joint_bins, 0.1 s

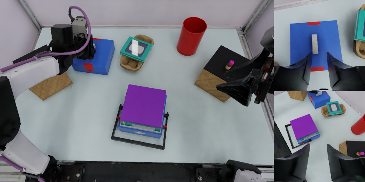R joints -12 58 76 -64 -59 -41, 223 -216 335, 53 76 -38, 82 -57 0, 45. L joints -9 105 67 5 3 2, 497 226 123, 83 -18 -53, -21 -98 1, 36. Camera 0 -2 707, 45 2 -89, 2 -100 -1

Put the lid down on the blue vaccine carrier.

128 128 128 128 128 128 132 128 128 129 126 128 128 103
